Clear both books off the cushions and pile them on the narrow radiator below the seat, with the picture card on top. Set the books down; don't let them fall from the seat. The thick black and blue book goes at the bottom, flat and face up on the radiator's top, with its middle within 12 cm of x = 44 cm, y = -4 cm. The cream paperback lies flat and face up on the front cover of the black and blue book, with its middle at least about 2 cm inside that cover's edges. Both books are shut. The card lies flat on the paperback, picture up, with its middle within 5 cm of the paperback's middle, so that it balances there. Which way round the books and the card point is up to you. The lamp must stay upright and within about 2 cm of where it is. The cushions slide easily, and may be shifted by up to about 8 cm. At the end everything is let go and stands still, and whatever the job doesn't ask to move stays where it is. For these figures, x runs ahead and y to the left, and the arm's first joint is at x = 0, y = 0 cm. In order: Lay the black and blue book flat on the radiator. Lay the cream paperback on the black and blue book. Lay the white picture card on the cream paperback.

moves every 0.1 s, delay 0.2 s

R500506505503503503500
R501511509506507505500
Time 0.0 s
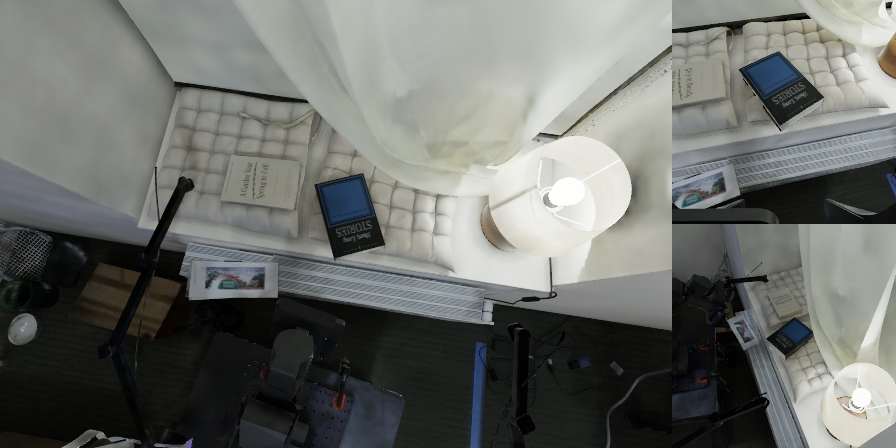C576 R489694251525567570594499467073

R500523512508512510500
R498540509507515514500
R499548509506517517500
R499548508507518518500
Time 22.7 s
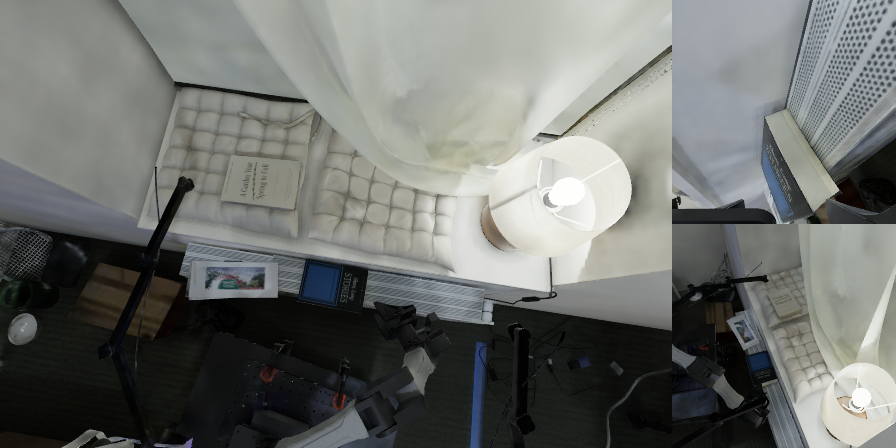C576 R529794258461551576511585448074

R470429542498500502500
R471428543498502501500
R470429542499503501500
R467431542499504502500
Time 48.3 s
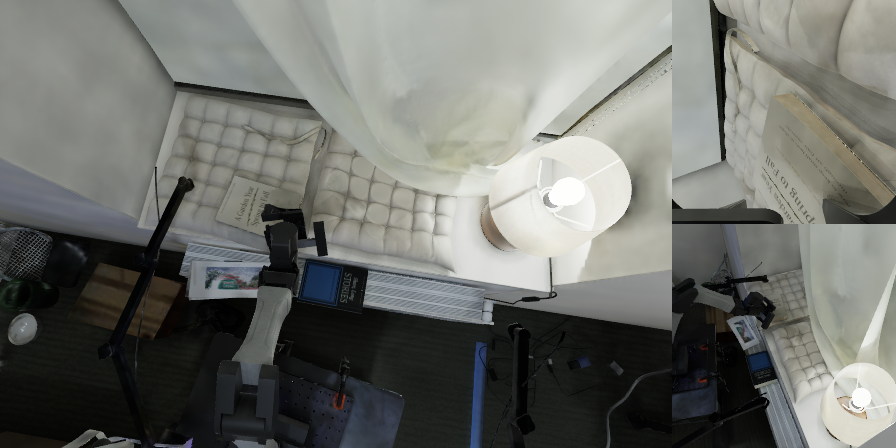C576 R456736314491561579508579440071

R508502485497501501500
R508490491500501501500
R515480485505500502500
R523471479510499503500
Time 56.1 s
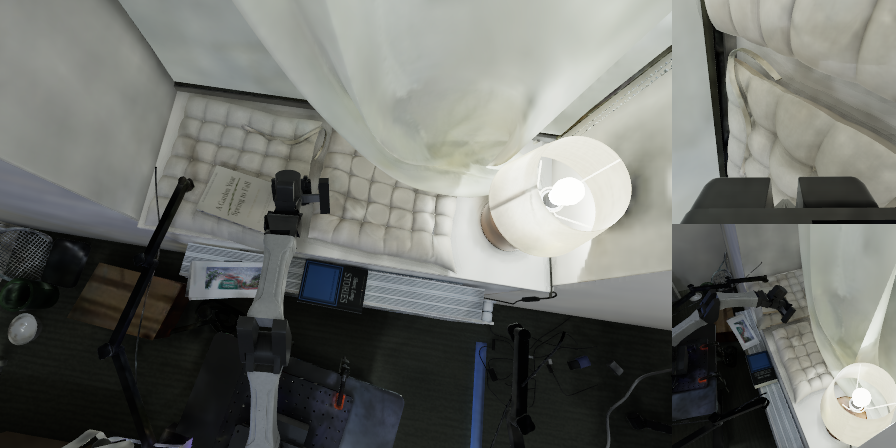C576 R459741345497567574503574433000

R494506501
R496501502
R499497502
R500495502
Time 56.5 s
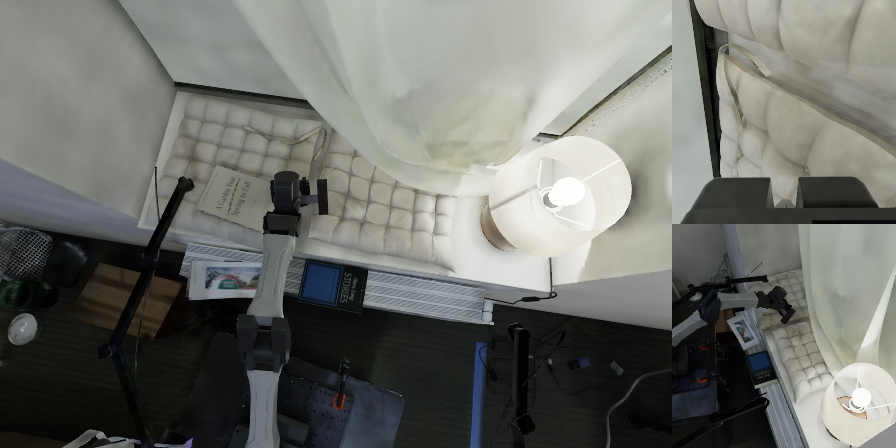C576 R458744345497569573503573432000

R500496501
R500497501
R500498501
hold
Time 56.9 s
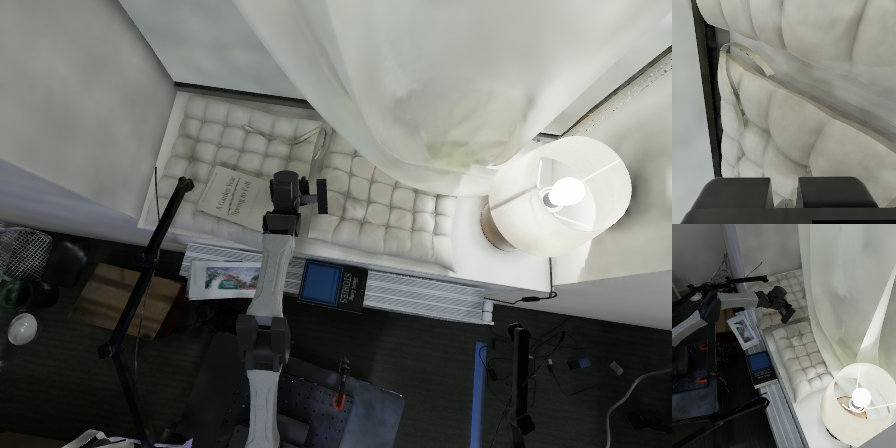C576 R458743345497568573503573432000

hold
hold
hold
hold
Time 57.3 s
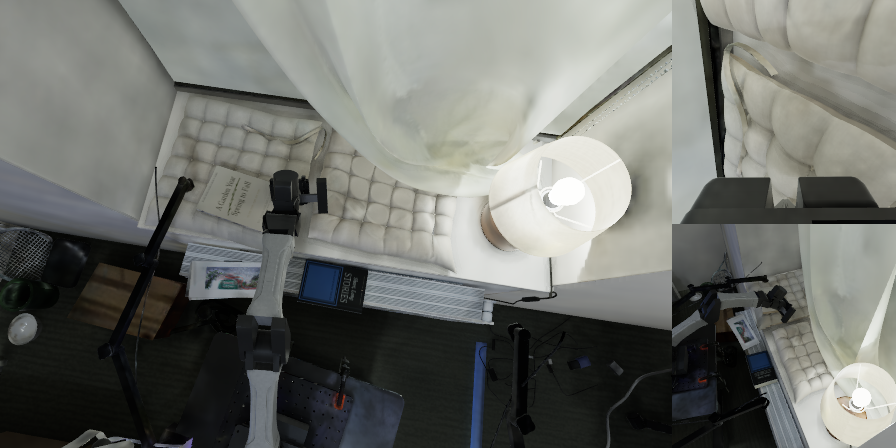C576 R458743346497568574503574433000

R501508497498500500500
R501515495
R496518487495499500500
R491522478492498500500
R491517479492498500500
R490515476491497500500
R489515473491497500500
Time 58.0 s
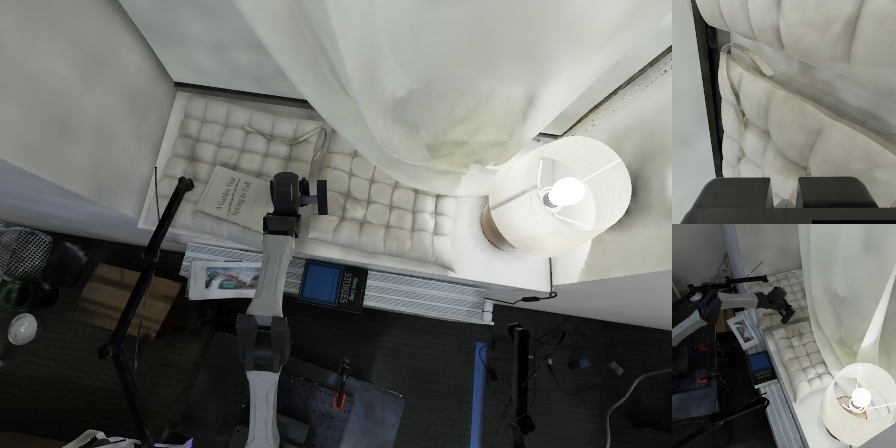C576 R457744345497568574502574432000

R487515470490497499500
R487515471490497499500
R488515474491497499500
R492509482494498499500
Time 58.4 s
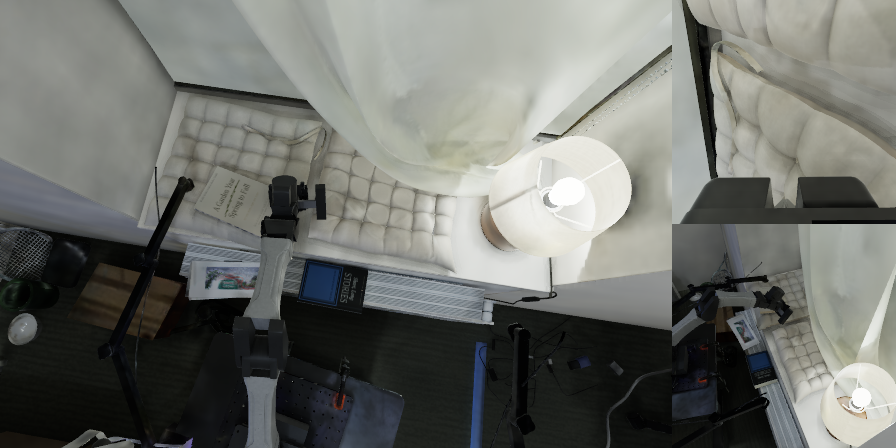C576 R457744341498570571502571430000

R496503488497499499500
R496503489497499499500
R495503489497499499500
R495503489497498500500
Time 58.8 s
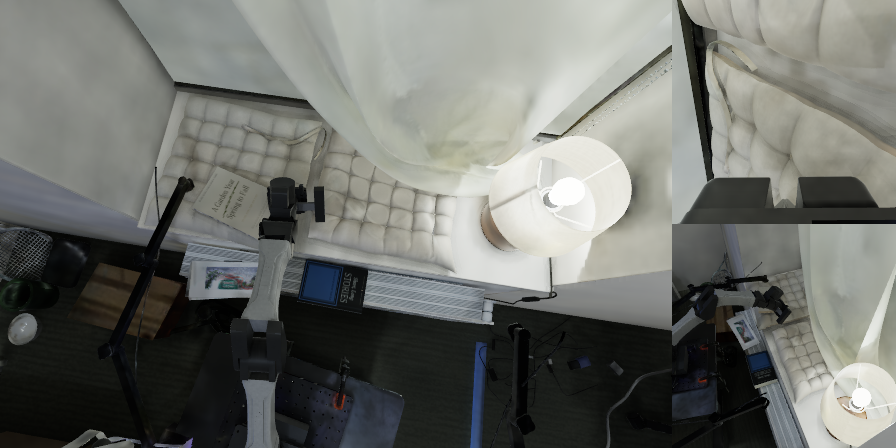C576 R456744340498571571502571429000

R495503489497498500500
R495503489497498500500
R495503489497498500500
R495503490497498499500
R496503493498498499500
R497503495
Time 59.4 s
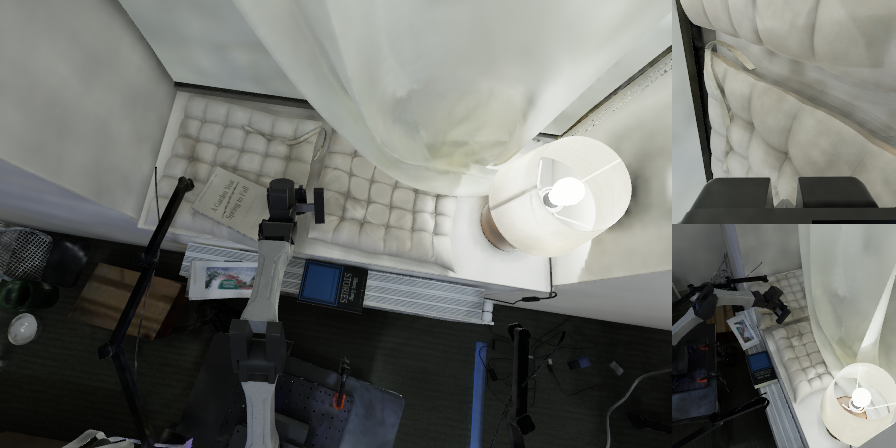C576 R456744338498572570502570429000

R498503496
R498503497
R498503498
R498502499
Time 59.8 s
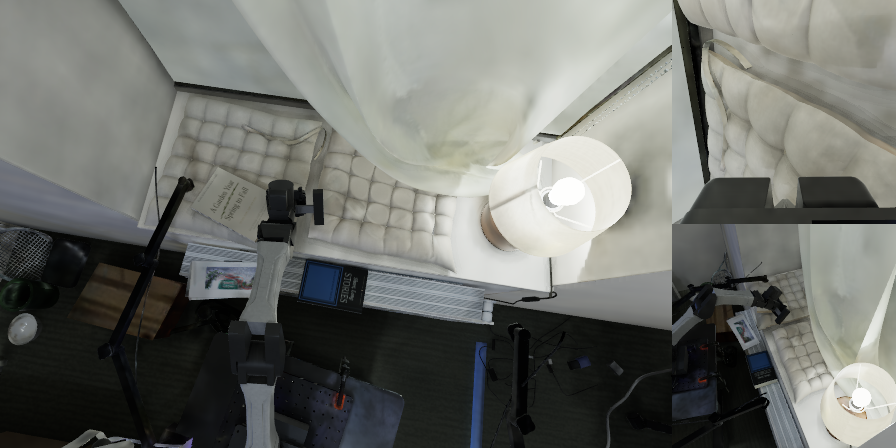C576 R456744337498572569503569428000

R499502499
R499502500
R496504494497500501500
R494506489496499501500
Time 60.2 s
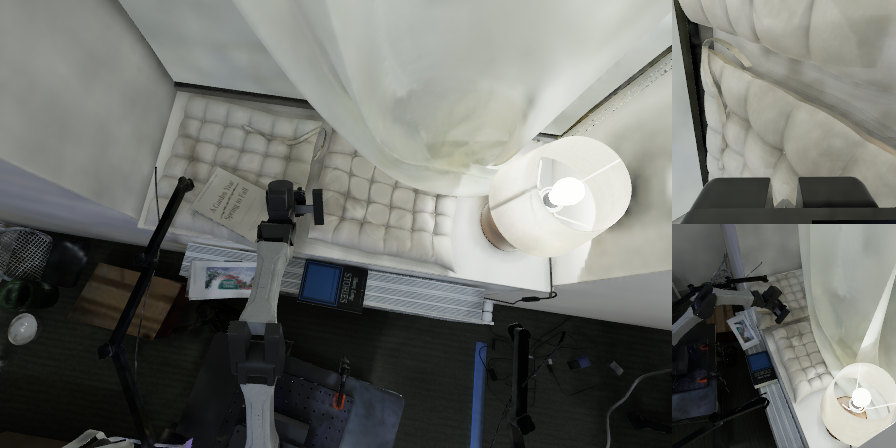C576 R456744337498572569504569428000

R492506483494499501500
R491507479494499501500
R491507478494500501500
R491507477494500501500
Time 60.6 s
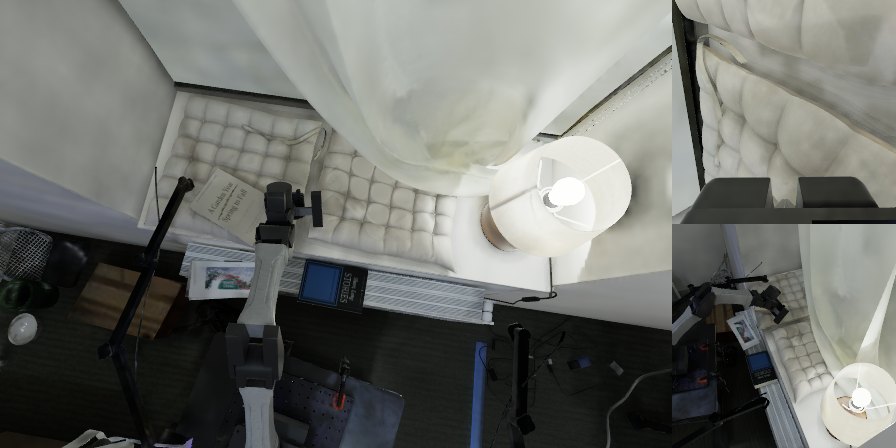C576 R454744333498574567504567426000

R493507481494501500500
R494506483495501500500
R497505489496501500500
R499505494497501501500
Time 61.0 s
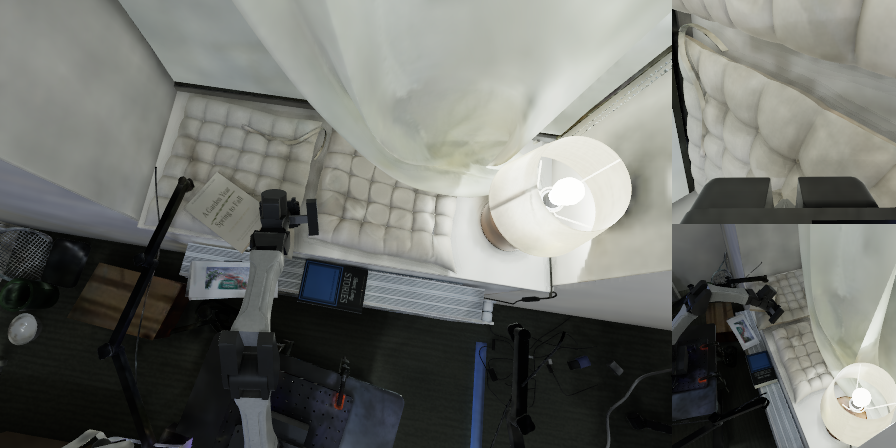C576 R451745327497578563505563423000

R503496499499502501500
R504486502500503500500
R506472501504504500500
R508457503510505500500
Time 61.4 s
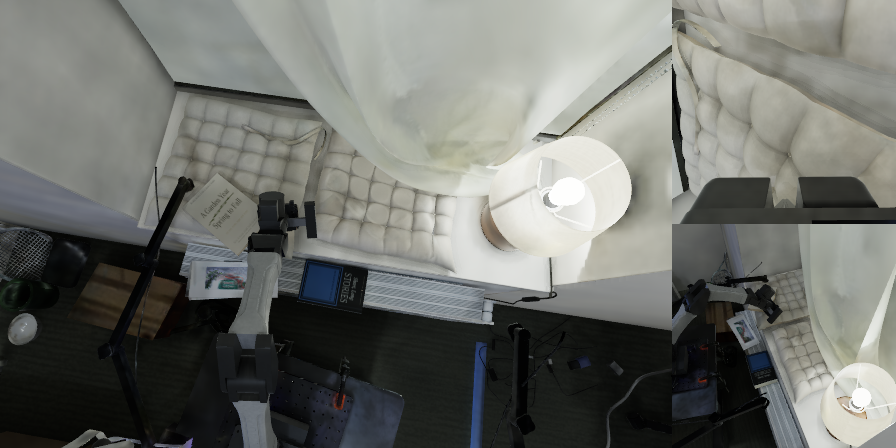C576 R451745325497579561506561421000

R507452501514506499500
R507446501518508499500
R504452496520509499500
R503462491521511499500
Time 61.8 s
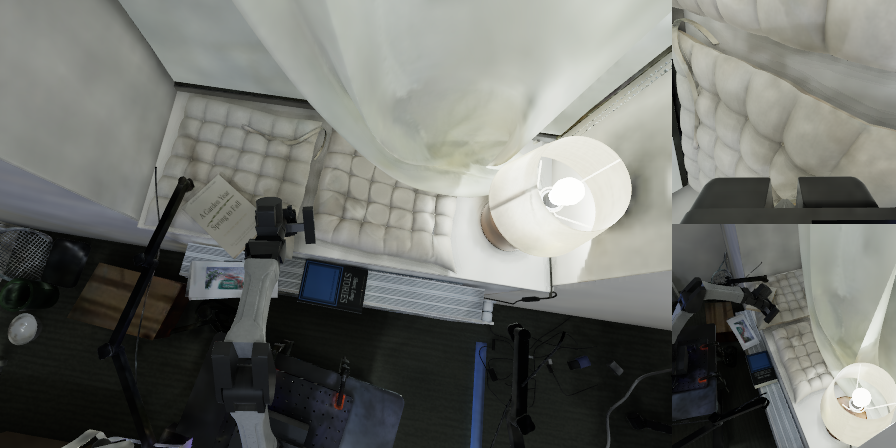C576 R449740320497576564507564424000

R502476483519512499500
R502485478518512500500
R502488476518513500500
R503487475518513501500
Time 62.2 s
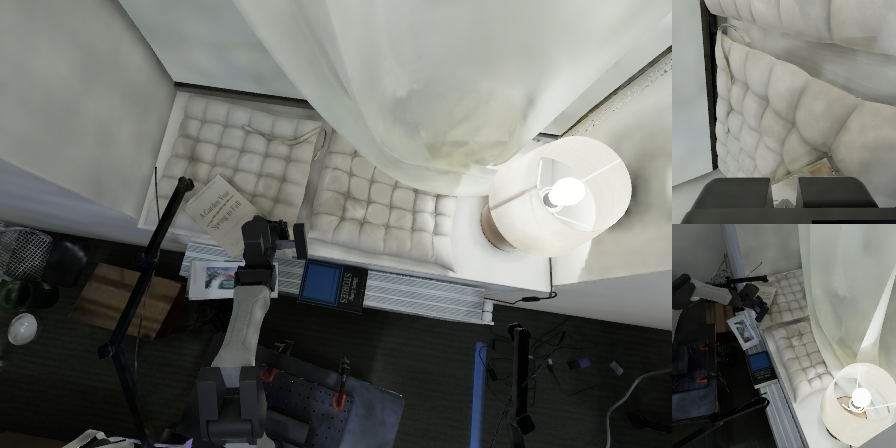C576 R446737312502563578506578437000

R503486475519513501500
R503485474519513501500
R503487475518512502500
R502489475517512502500
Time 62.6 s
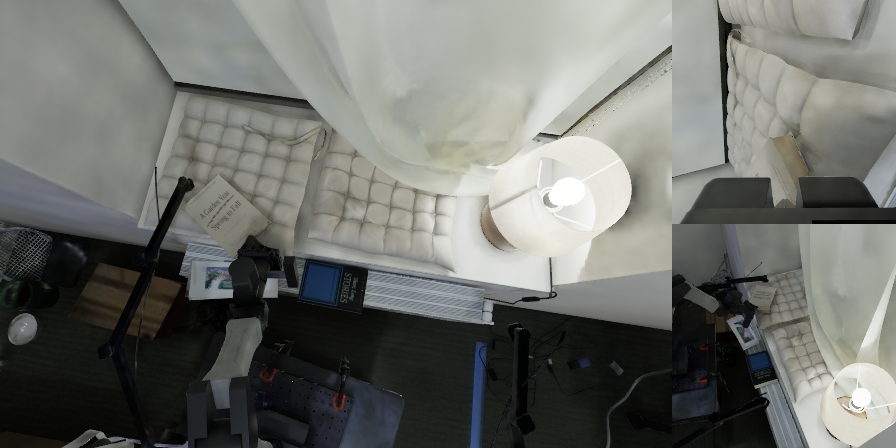C576 R442740299508549587505587450000

R501491477516511503500
R500494477515511503500
R499500478514511504500
R500509479511511503500
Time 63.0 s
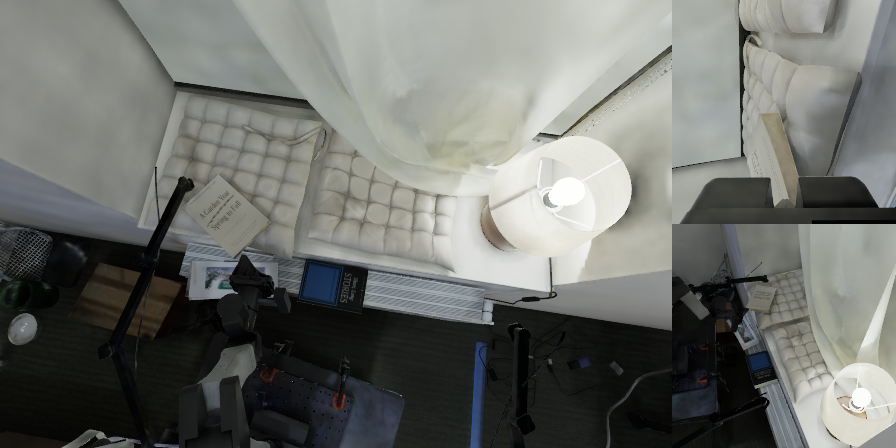C576 R437740287511534593504594465000

R505511488506510503500
R506507495506509504500
R505500501509509505500
R501502508509507505500
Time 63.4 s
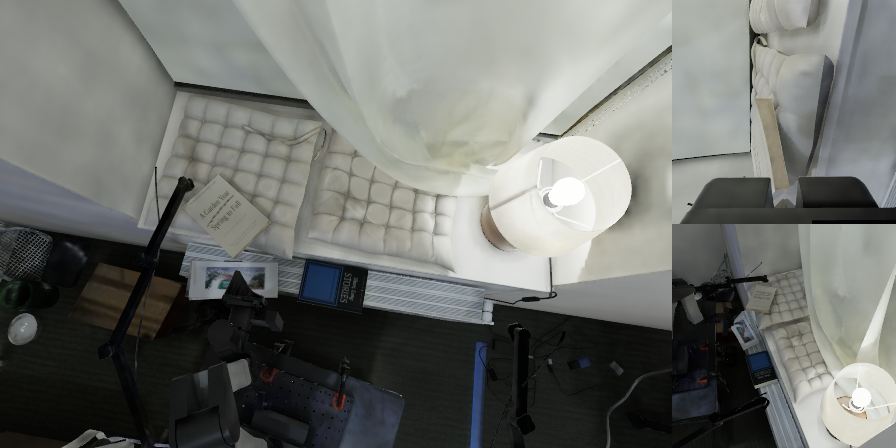C576 R435744279515527595504596472000

R502505514507506504500
R504499518506506504500
R503489524508505505500
R502484526510504506500
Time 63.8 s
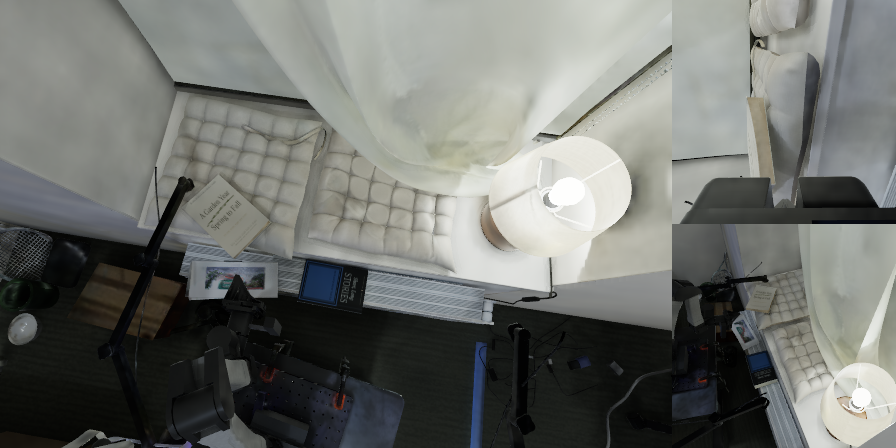C576 R433750278516526595504596473000

R502486526509503505500
R503487525508503505500
R503486525508503505500
R502487525508502504500
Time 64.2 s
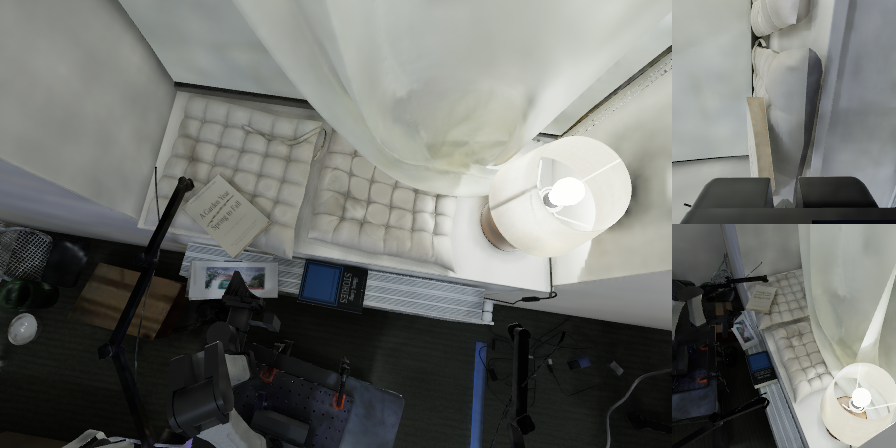C576 R432749281516523596503597476000

R503489522507502504500
R505489519507503504500
R506488518507503504500
R506487517506503504500
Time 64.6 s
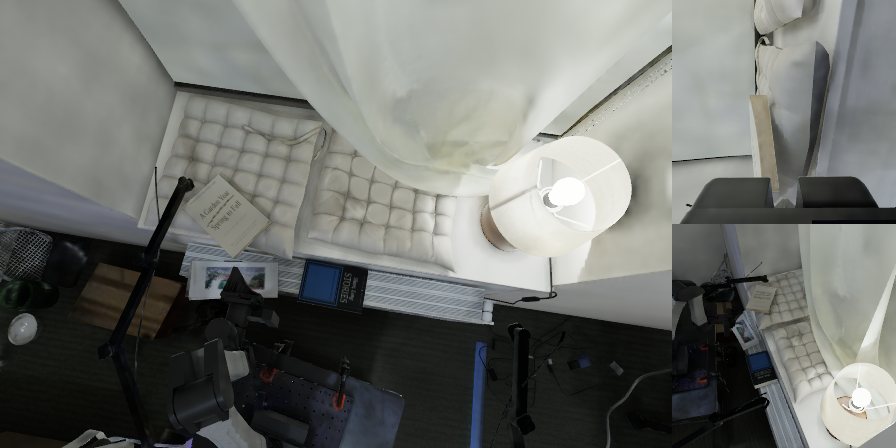C576 R431749283516522596503597477000

R506486517507503504500
R506486517507503505500
R506489514506503504500
R505495508503502503500
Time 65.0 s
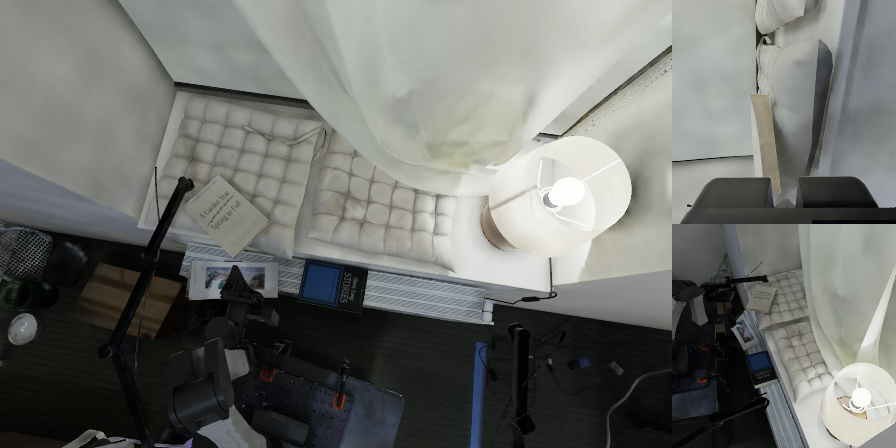C576 R432747285517519597502598480000

R503498504
R501498502
hold
hold
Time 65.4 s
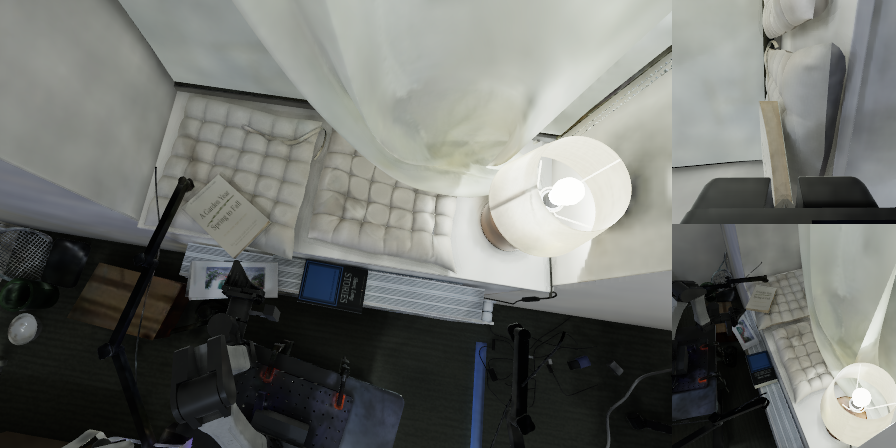C576 R433746287518517597500598482000

hold
R500499500500500500540
R500500500500500500540
R500500500500500500540
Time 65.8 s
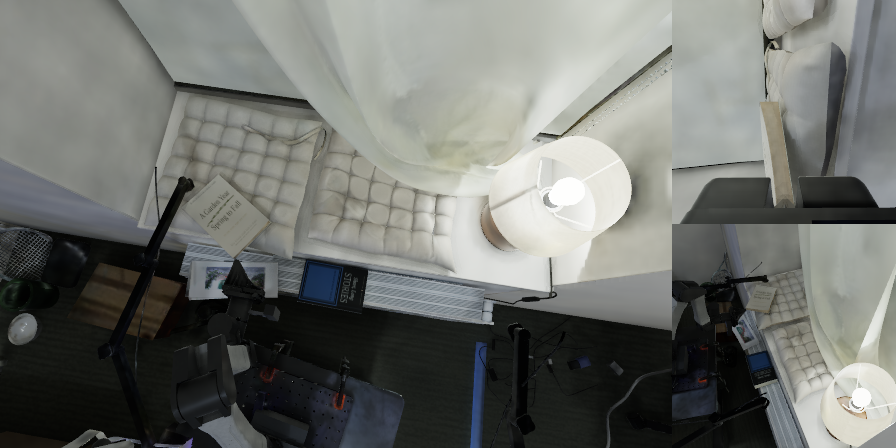C576 R433746287518517597499599483008

R500500500500500500540
R500500500500500500527
R500500500500500500514
hold
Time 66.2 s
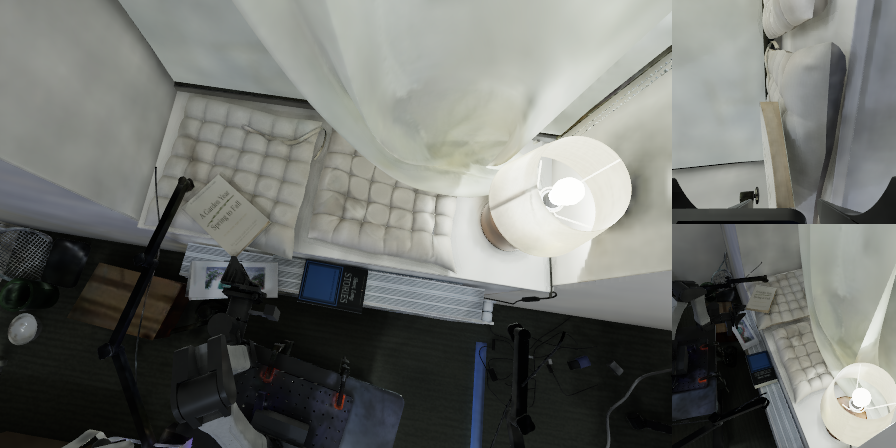C576 R433746287518517597499599483074

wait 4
R495500506501499500500
R492500512502497499500
R490500514502497499500
R492502509501497499500
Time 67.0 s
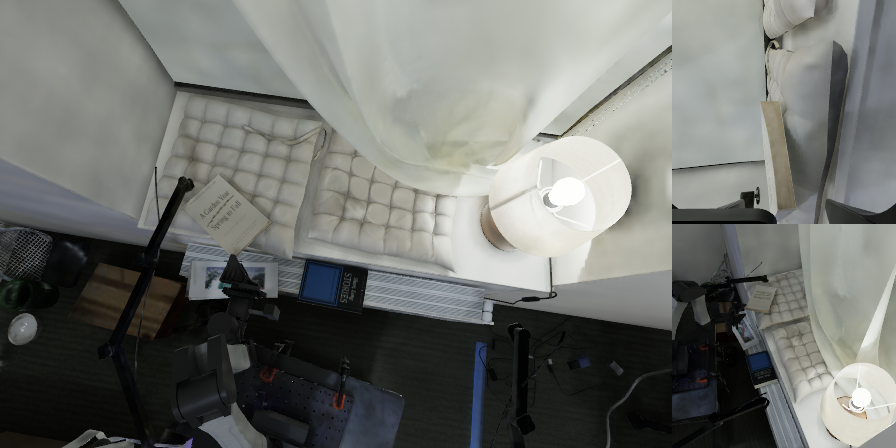C576 R432745289517516597498599485074

R495502508501498498500
R496503507500498497500
R497502508500498497500
R498502508501498497500
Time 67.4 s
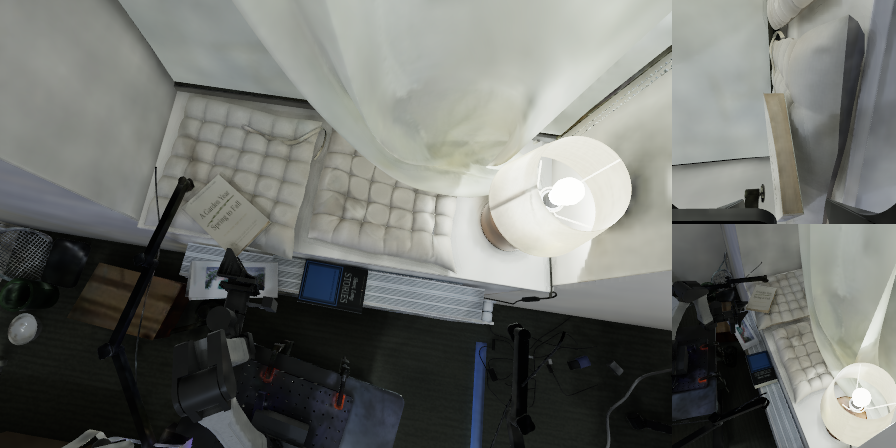C576 R430745293515513598498599487074

R499503508500498497500
R498505508500498497500
R498502506500498497500
R498503503500499497500
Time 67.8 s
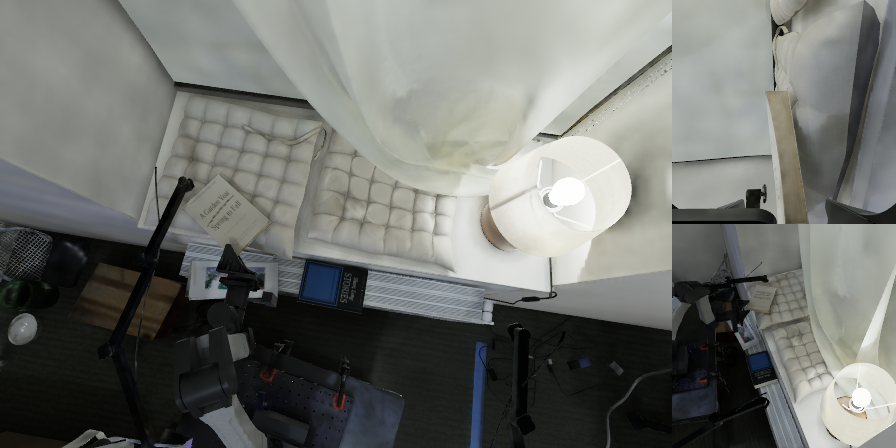C576 R429744296514511598498599489074

R499504501499499497500
R500505500
R500503500
R500503500
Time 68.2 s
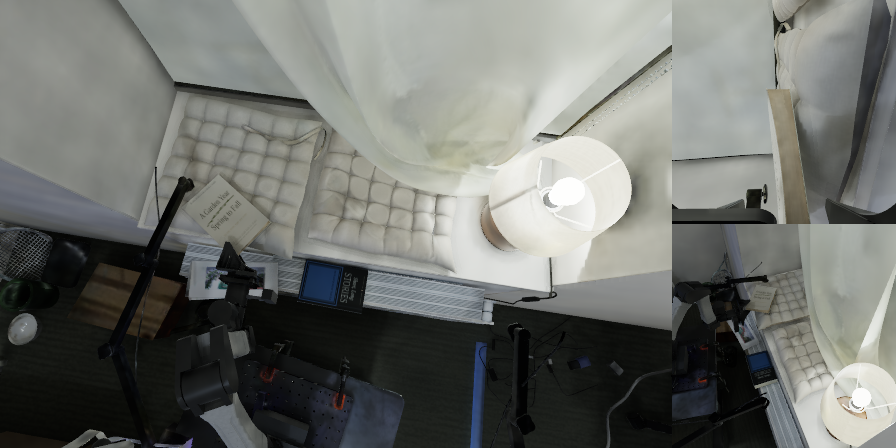C576 R429745297513511599498599490074

R500502500
R500502500
hold
hold
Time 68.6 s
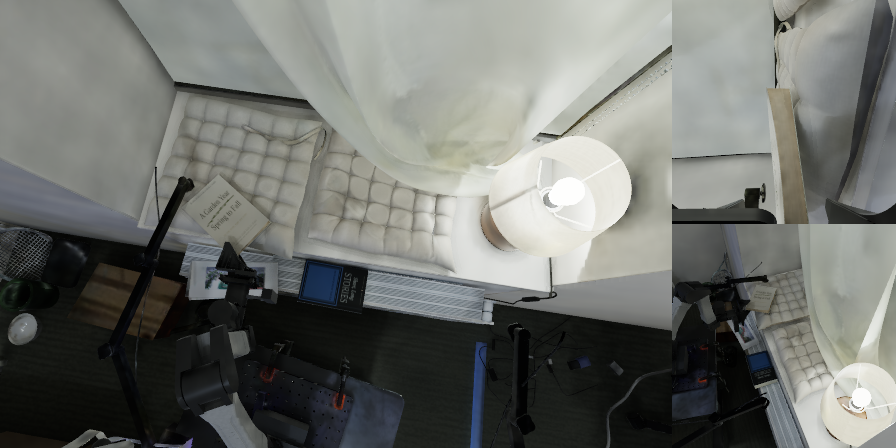C576 R429745297513511599500599489074

hold
hold
R500501500500500500460
R500501500500500500460
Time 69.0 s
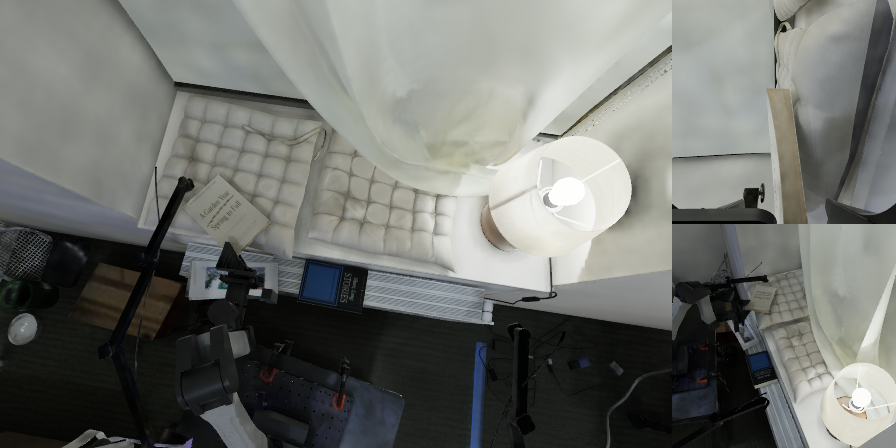C576 R429745297513511599501599489074

R500501500500500500460
R500499500500500500462
R500497501500500501475
R500497500500500501476
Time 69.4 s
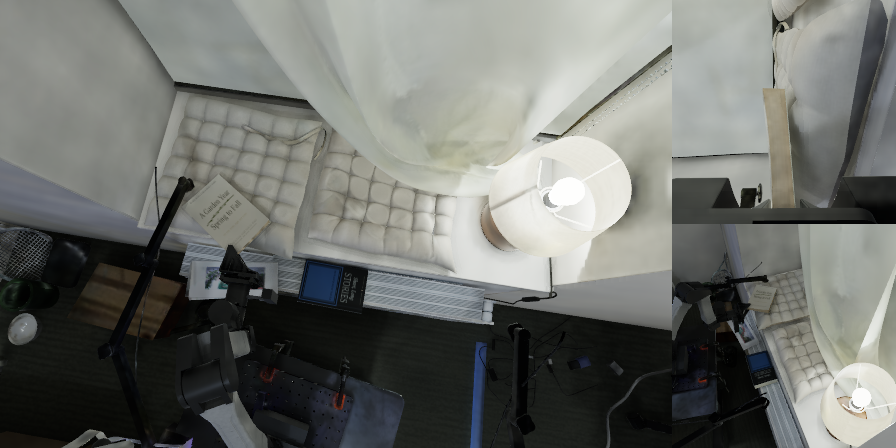C576 R429746296513511599501599488024

R500497500500500501476
R500497500500500501476
R500490500502500500490
R500484500504500500490
R500479500505500500490
R500474500506500500490
R500475500506500499490
R500481499504500499478
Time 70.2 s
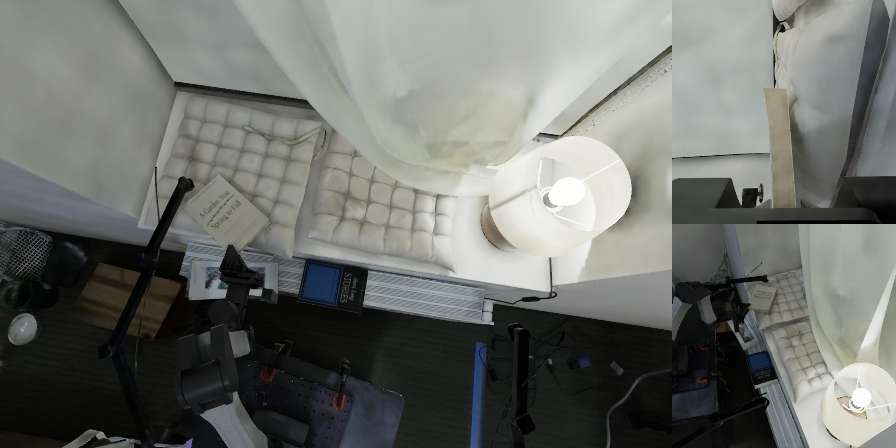C576 R429744297513510599500599490023

R500486498503500499479
R500486498503500500479
R500486498503500500490
R500486498503500500490
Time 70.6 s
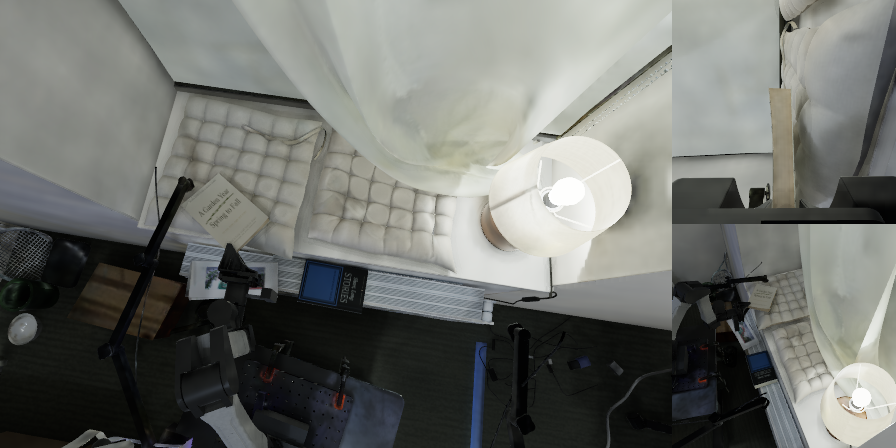C576 R429743297513509599501600491022

R501488498
R500490499
R500492500
R500492501
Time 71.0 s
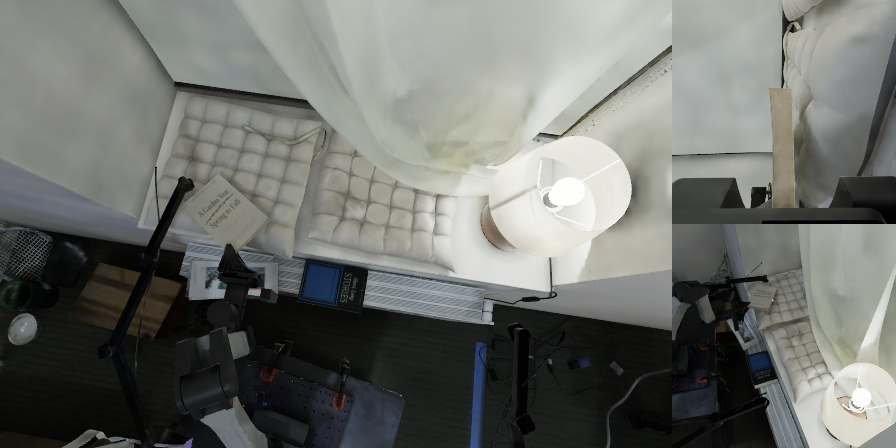C576 R429742296512508599503600491021

R500493501
R500493501
R500493501
R500494501
R500495501
R500497501
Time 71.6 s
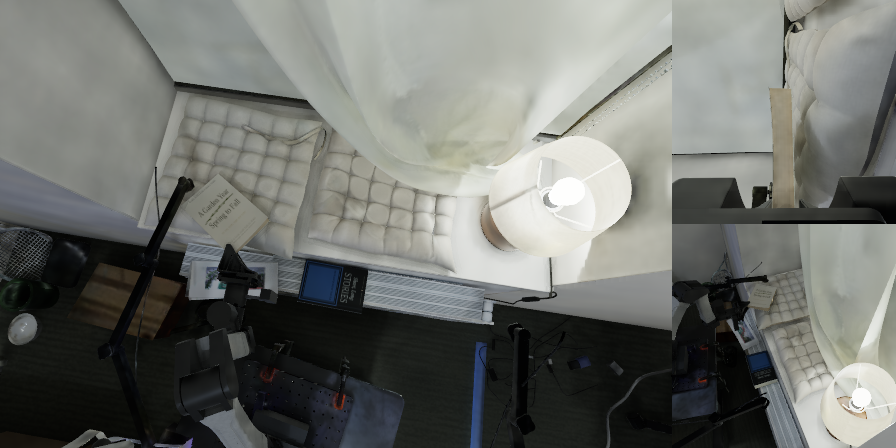C576 R429741296512508599503600492021

R500497501
R500497501
R500497501
R500497501
R500497501
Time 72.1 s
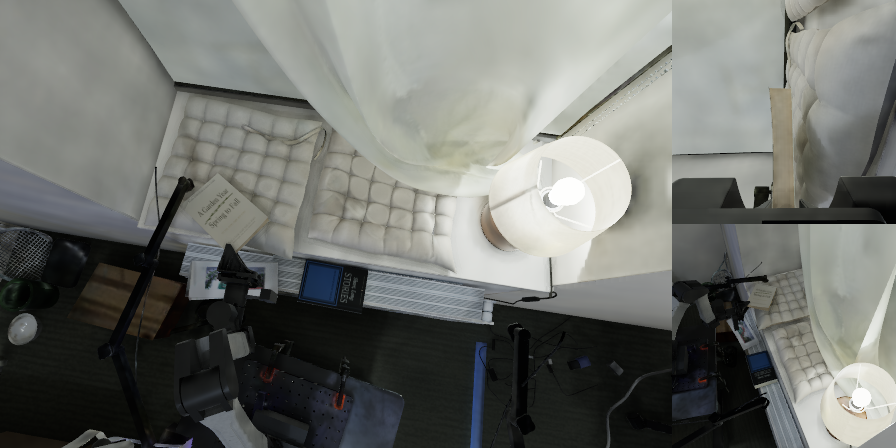C576 R429740296512508599502600492021

R500497501
R500497501
R500497501
R500497501
R510494498501501499490
R519490495
R530486492500502498490
R535485490499502498490
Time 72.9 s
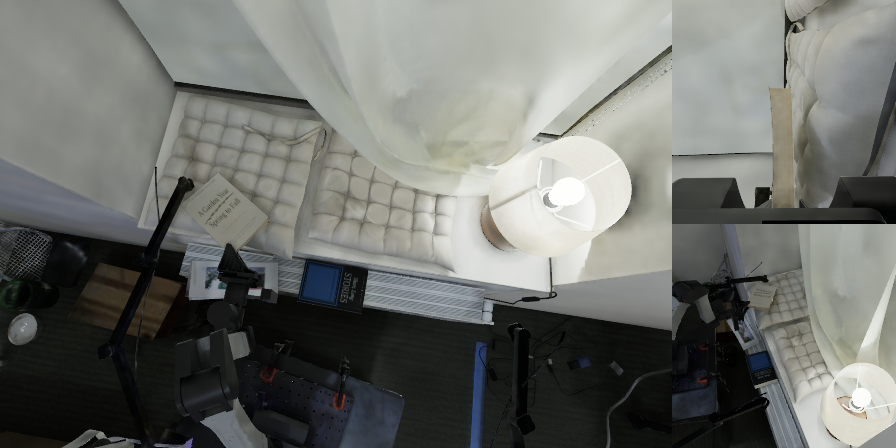C576 R431739296512508599501600492021

R537487489498500497490
R536491488497498496490
R525499489496496496490
R524504488495494496490
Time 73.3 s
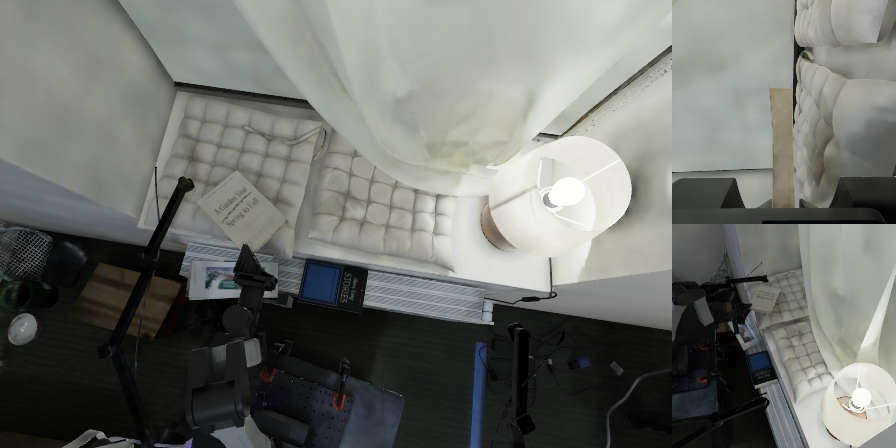C576 R446731294518505598501600495021

R524507487494492496490
R527508486494491497490
R529508486495489497490
R528511485494487497490
